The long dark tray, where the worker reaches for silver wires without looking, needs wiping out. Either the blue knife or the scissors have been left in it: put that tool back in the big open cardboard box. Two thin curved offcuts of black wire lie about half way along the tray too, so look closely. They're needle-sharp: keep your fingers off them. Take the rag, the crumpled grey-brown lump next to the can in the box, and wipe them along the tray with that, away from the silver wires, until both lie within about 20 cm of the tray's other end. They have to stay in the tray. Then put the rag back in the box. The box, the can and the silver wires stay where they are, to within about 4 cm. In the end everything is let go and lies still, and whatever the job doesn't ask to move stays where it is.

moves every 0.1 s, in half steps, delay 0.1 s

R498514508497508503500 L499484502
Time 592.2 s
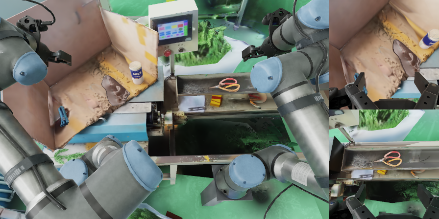C558 R588633390498588547600501502088 L395633388501588548600498501087

R497528516491516508500 L498466501
R494564534480532517494 L497440503
R493586546474544524494 L495428503
R489608559468558530489 L494420505
R488616561466562531495 L494420505
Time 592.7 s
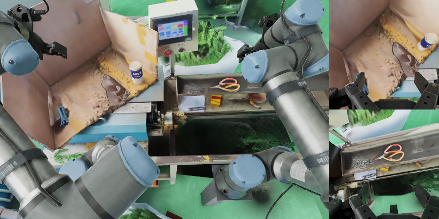C558 R587644396497593537597511480082 L394623389501588548600498501087

R487622565463566533490 L494420507
R487620565466566531495 L494420507
R486620567466566531490 L494418505
R486620567465564533495 L494420505
R486620569463564533489 L494420505
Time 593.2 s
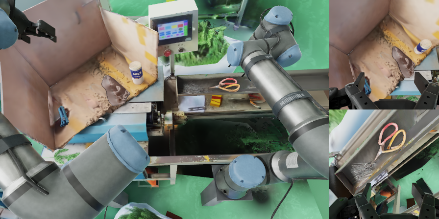C558 R583672411485598514570520432070 L393605390501588548600498501087

R486620567463566533494 L494424505
R485616564466564531490 L497440503
R487612563467562532495 L497458503
R488594555471552527492 L499480502
R490580547475544522500 L499490502
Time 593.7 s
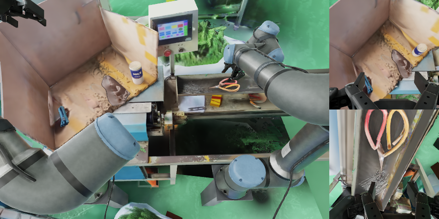C558 R580698425464593500524509403057 L392591391501588548600498501087

R493552531483528514500
R498538522491520510500
R499516510496508505500
R500508506
hold
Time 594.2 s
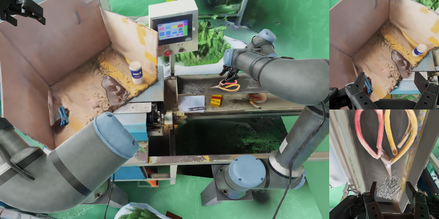C558 R579708431455589498505500400053 L392591391501588548600498501087

hold
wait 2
R496514501
R492528500
R487548500500498500492
R485558500500496500492
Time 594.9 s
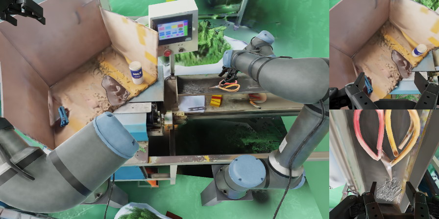C558 R578711431454589498505500400053 L392591391501588548600498501087

R487556500500496500490
R490546499
R496536499
R496536499
R499532498
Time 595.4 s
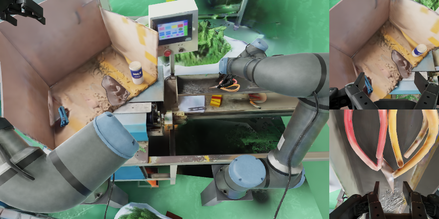C558 R576721432454589497507500400043 L392591391501588548600498501087

R499528498
R499516498498498499460
R500508500498498499460
R500502500500500500460
R500502500500500500473
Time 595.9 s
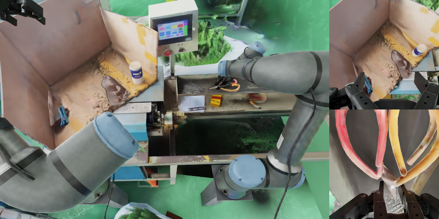C558 R576726431455589496508500400023 L392591391501588548600498501087

R501502498500500500483
R501500498500500500483
R500500500500500500483
hold
hold
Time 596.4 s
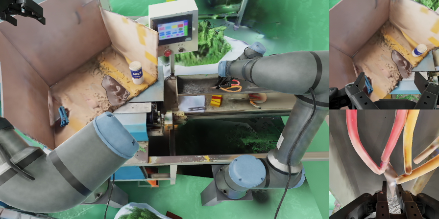C558 R576726431454589496507500400018 L392591391501588548600498501087

hold
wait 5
R500486500
R500472500
R499448502
R499436502
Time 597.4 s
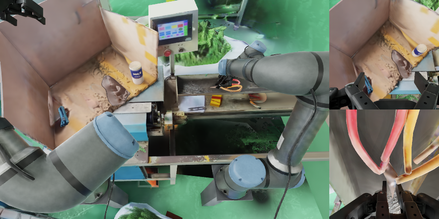C558 R576723431454589496508499400018 L392591391501588548600498501087

R495424503
R491420502
R485422500
R485428500
R487448500
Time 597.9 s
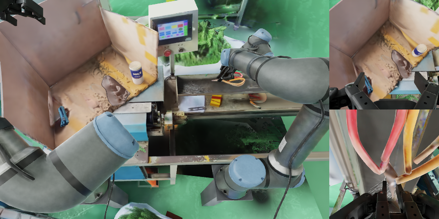C558 R575707431455589496508499400018 L392591391501588548600498501087

R491462502
R494482500
R496490501
R498496501
R498496501
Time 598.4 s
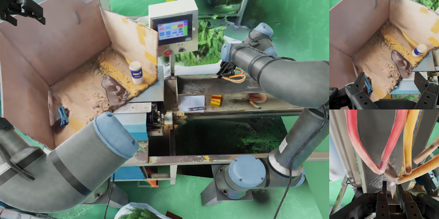C558 R573701431455589496508499400018 L392591391501588548600498501087

hold
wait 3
R487490496
R473478492
R439458482
R414448474
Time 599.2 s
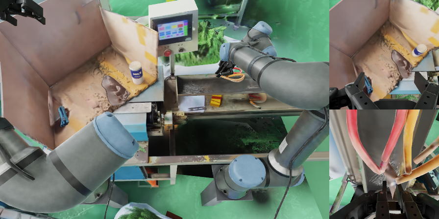C558 R570698431454589496508500400018 L392591391501588548600498501087

R378452461500506500490
R363462455500512500490
R349478447500516500490
R349484447500514500490
R348490444500514500490
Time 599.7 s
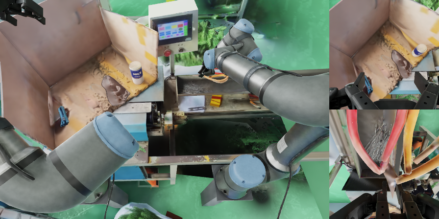C558 R541689422454589499501500400018 L392591391501588548600498501087

R348488444501514498490
R348488444501514498490
R347490446500514500490
R347490446500514500490
R346490448500516500490
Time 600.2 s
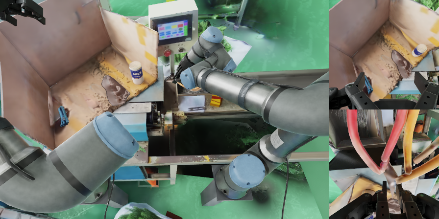C558 R506686409454589505490500401018 L392591391501588548600498501087

R345490452500516500490
R344492457500516500490
R342494463500516500490
R340496469501516498490
R338498477500516500490
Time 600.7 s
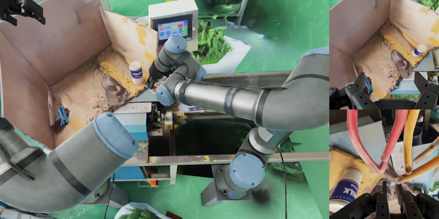C558 R471684399455589510478500403018 L392591391501588548600498501087

R338500483500514500490
R338502491500514500490
R337504499501514498490
R336506510501514498490
R338510518500514500490
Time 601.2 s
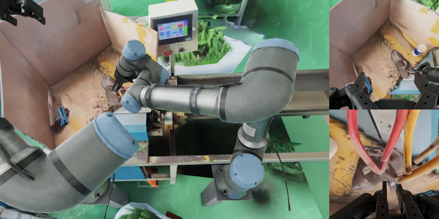C558 R434683396457589515467500406018 L392591391501588548600498501087

R340512525498514499490
R341514530498516499490
R345518531501516498490
R349526532501516498490
R371540528500512500490
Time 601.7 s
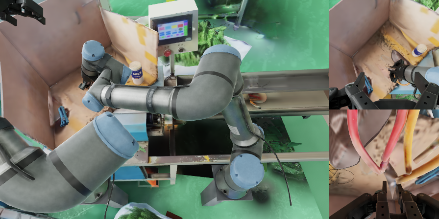C558 R398685402459589520456500410018 L392591391501588548600498501087

R392550526500508500490
R425574521
R439588522
R461588518
R470576516
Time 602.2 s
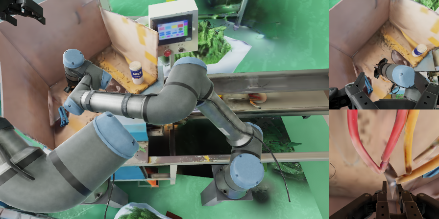C558 R377698407460589522452500412018 L392591391501588548600498501087

R486556511
R494546507
R499534504
R501536502
R503524503
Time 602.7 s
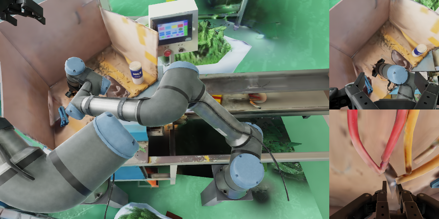C558 R374709409460589522452500412018 L392591391501588548600498501087

R504516501
R504508501
R502506501
R502506501
R501504502
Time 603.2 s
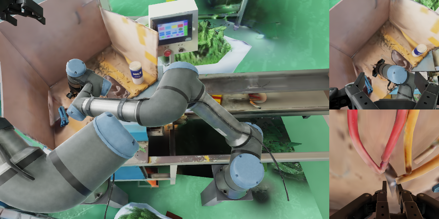C558 R374711409460589522452500412018 L392591391501588548600498501087

R501504502
hold
hold
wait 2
R500500500500500500529
R500498500500500500529
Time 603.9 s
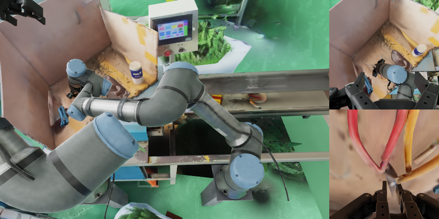C558 R374711409460589522452500412018 L392591391501588548600498501087

R500496500500500500529
R500496500500500500520
R502480499497504497511
R505464497495508496500
R515430498488518490511
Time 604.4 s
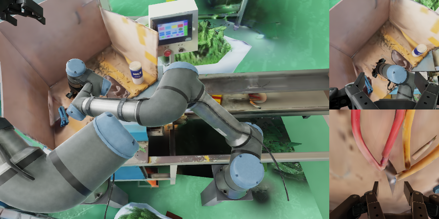C558 R375710409462590522451500413048 L392591391501588548600498501087

R525408499486526485509
R564410515479536479516
R599432532478540477509
R628468547475540478513
R629486551477536479506
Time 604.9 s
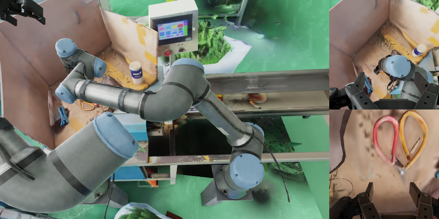C558 R388695412480597516431497427066 L392591391501588548600498501087

R627502550479534481510
R619504548480532482506
R597500537486526485508
R583502531487522488500
R554496520492514491500
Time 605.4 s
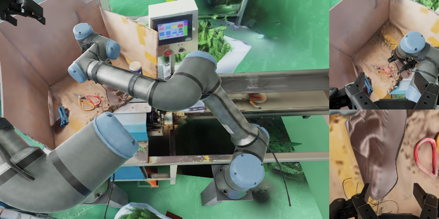C558 R414696423497600504415499447078 L392591391501588548600498501087

R539496516493510496500
R515494506
R508496502
R501496498
hold
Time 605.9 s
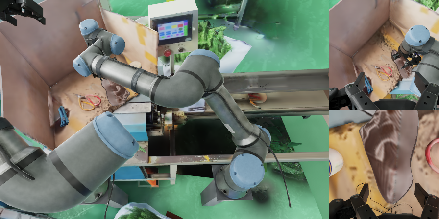C558 R420696425500600500412500452080 L392591391501588548600498501087

R499496498
R499496498
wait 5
R501516498500502500500
R501532498
R501548496500504500500
R501550496
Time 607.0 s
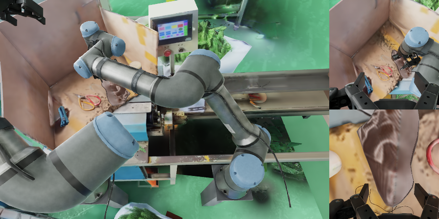C558 R421699425500600500412500453080 L392591391501588548600498501087

R501552496
R501548498
R500548500
R500548500
R500544500
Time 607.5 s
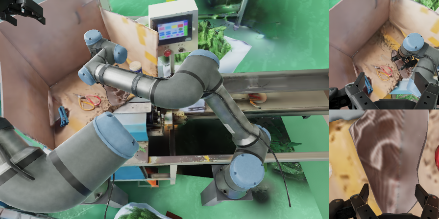C558 R421708424499600500412499453080 L392591391501588548600498501087

R500538500
R500524500501502498460
R500514500501502498460
R502506501501502498460
R502506501500500500460
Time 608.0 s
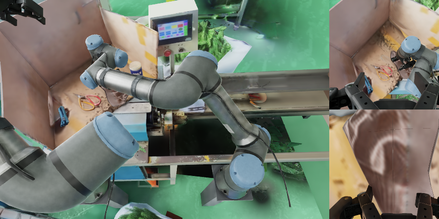C558 R420713424500600500411500454058 L392591391501588548600498501087

R502506501498500499460
R502506501498500499460
R502504501498500499460
R500504500
hold
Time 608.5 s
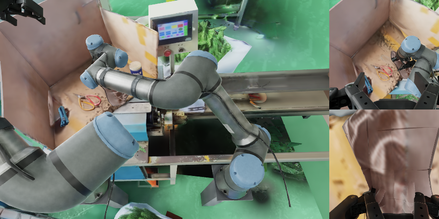C558 R420714424500600500411500454051 L392591391501588548600498501087

hold
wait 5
R504486495
R507468492
R512434481
R512408472
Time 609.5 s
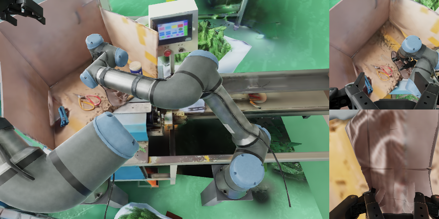C558 R422711423500600499411500454051 L392591391501588548600498501087

R514390467
R517392465
R526396462
R537400459
R564416448502488501490
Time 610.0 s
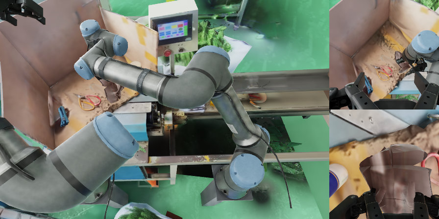C558 R426689416500600500411500454051 L392591391501588548600498501087

R580428441502476501490
R609454430502464501490
R621472430500462500490
R640490437500460500490
R642494451499460502490
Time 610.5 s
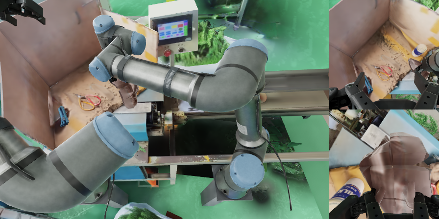C558 R448678402501600500423500436051 L392591391501588548600498501087

R648504480499460502490
R649508498499458502490
R648512528500458500490
R644514541502458501490
R638518562502460501490
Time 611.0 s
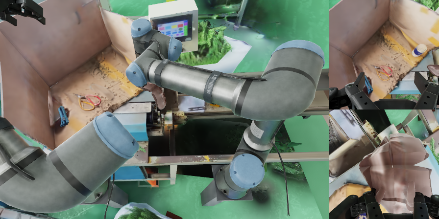C558 R481680400500600500447500415051 L392591391501588548600498501087

R634520569502460501490
R632520577500462500490
R632520577500462500490
R632520577500462500490
R632522575500462500490
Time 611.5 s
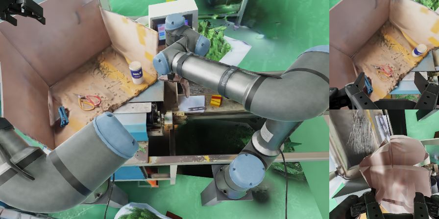C558 R512685416500600500476500403050 L392591391501588548600498501087

R629524570500464500490
R627528565500464500490
R614532551500476500490
R607532540500486500490
R592532527
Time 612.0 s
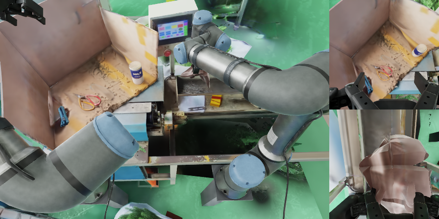C558 R540692430500600500501500400050 L392591391501588548600498501087

R585532521
R561524512
R543518509
R518506503
R508504502
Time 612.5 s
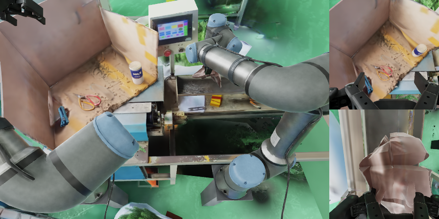C558 R555697434500600500502500400050 L392591391501588548600498501087

hold
hold
hold
hold
hold
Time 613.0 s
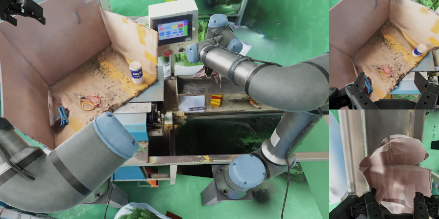C558 R555698434500600500502500400050 L392591391501588548600498501087

R508498500500500508490
R515500500499500518490
R529500500500500535490
R536500498499500546490
R546502499499500552490
R544502499499500554490
